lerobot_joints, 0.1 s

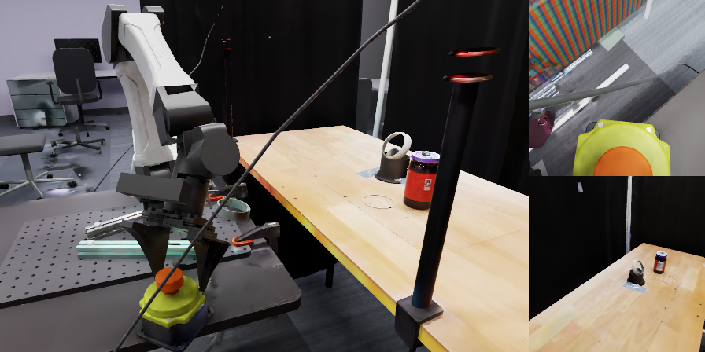R joints -73 74 38 -30 29 47, 23 -253 54, -36 -48 -80, -81 59 0, 74. Camera 8 -718 398, 28 89 -37, 95 -30 0
{"j1.pos": -72.8, "j2.pos": 73.5, "j3.pos": 37.7, "j4.pos": -30.2, "j5.pos": 28.7, "j6.pos": 47.4, "grip.pos": 100}

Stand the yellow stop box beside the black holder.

{"j1.pos": -71.7, "j2.pos": 74.4, "j3.pos": 40.1, "j4.pos": -34.2, "j5.pos": 31.5, "j6.pos": 52.0, "grip.pos": 100}
